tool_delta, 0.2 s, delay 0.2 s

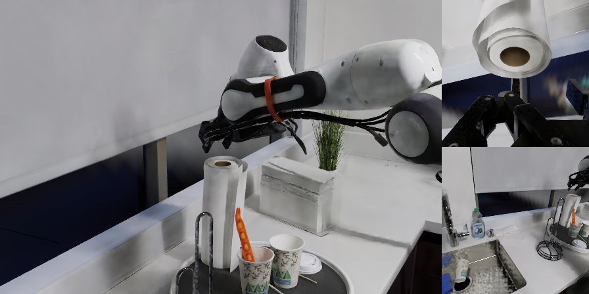R -12 379 1311, -34 80 50, -83 0 -56, 53. Camera 733, 0 28 96, 100 0 0

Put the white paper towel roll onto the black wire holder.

R522503535500499500501
